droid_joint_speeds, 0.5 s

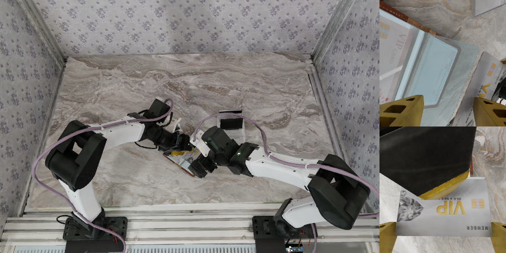R joints 50 80 40 -14 -1 -2, 223 -41 83, 38 46 -80, 78 -62 1, 84. L joints -35 103 58 -23 41 -33, 249 10 67, -12 -70 -70, -11 -69 71, 42. Camera -166 -7 970, 50 0 -87, 0 -100 -1

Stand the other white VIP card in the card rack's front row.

[0.00, 0.02, 0.07, -0.06, 0.01, 0.01, 0.13, -0.01, 0.00, 0.00, 0.00, 0.01, 0.00, 0.55]
